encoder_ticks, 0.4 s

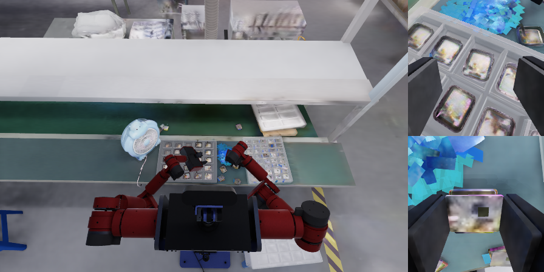R joints 141 -109 47 63 24 -111 -111, 394 -189 42, -1 -1 -100, -33 -95 1, 37. L joints -97 -107 141 -102 -3 75 11, 421 28 87, 32 -62 -71, -89 -46 0, 55. Camera -99 12 1324, 48 0 -88, 1 -100 0
3649,810,2584,2763,2320,780,789,37,940,834,3655,888,2008,2906,2169,55

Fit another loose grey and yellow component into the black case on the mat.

3666,687,2615,2698,2248,768,1111,30,940,834,3655,888,2008,2906,2169,56
